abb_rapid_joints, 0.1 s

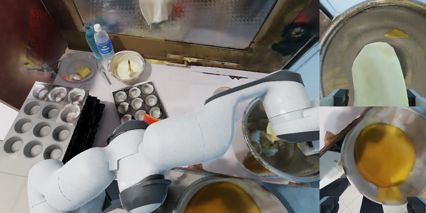R joints 0 -38 1 -159 0 121 45, 330 -216 316, 0 -2 -100, 1 -100 2, 78. L joints -15 47 -15 -50 19 109 41, 756 -71 363, 25 2 -97, -39 -91 -12, 60. Camera 274 45 966, 26 33 -91, 79 -62 0
T_ROB_R: MoveAbsJ [-0.1,-38.1,1.1,-158.8,-0.3,120.7,45.2], vmax, fine, tool0;
T_ROB_R: g_MoveTo 78.0;
T_ROB_L: MoveAbsJ [-14.9,47.3,-15.0,-49.8,18.8,108.6,41.0], vmax, fine, tool0;
T_ROB_L: g_MoveTo 59.7;

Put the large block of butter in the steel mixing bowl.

T_ROB_L: MoveAbsJ [-14.4,48.0,-14.7,-54.9,19.2,113.9,40.4], vmax, fine, tool0;
T_ROB_L: g_MoveTo 56.3;
